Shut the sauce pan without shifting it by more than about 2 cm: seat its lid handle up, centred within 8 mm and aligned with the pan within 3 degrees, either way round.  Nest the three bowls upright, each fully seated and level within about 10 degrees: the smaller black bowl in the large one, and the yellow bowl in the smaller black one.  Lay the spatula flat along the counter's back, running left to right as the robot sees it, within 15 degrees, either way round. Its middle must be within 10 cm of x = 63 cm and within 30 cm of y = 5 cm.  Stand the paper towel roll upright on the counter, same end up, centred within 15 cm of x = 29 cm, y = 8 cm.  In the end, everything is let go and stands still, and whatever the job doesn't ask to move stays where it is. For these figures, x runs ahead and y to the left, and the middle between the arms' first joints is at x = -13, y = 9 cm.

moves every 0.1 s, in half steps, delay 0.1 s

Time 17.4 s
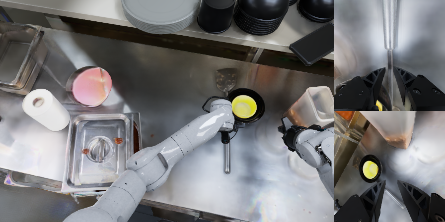C566 R605720323502589546546540421029e629662218 L569765344531594515405530509029e486697286

L501504504
L502506502
L503506504
L503508504
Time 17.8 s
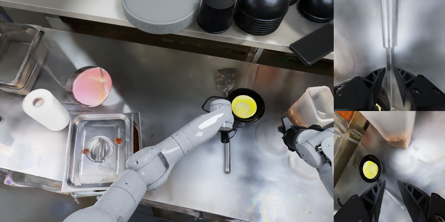C566 R605720323502589546546540421029e629662218 L569767345530594515405529508029e486696286

L505506503
L502506502
L502504502
L502504502
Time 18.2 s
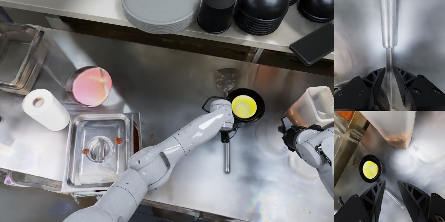C566 R605720323502589546546540421029e629662218 L569768345530594515405529508029e487696286

L502504502
L502504502
L503504504
L503504504
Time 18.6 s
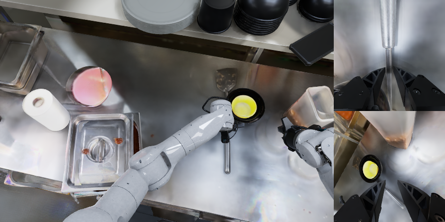C566 R605720323502589546546540421029e629662218 L570769345530594515405529508029e488695286

L500504502
L500504502
L502506502e497492509
L502506502e499490508
